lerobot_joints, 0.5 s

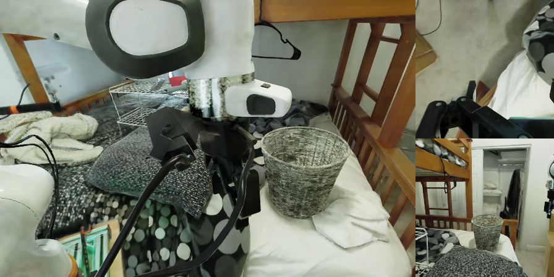R joints -8 -33 -8 -141 -12 110 -8, 362 -143 350, -2 -13 -99, 6 99 -13, 88. Camera 247 -357 623, 32 81 -49, 92 -40 -5
{"j1.pos": -7.5, "j2.pos": -33.3, "j3.pos": -8.4, "j4.pos": -140.8, "j5.pos": -12.0, "j6.pos": 109.9, "j7.pos": -7.9, "grip.pos": 99}

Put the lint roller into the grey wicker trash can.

{"j1.pos": 9.9, "j2.pos": -17.9, "j3.pos": -1.2, "j4.pos": -127.2, "j5.pos": -16.7, "j6.pos": 122.2, "j7.pos": 14.9, "grip.pos": 99}
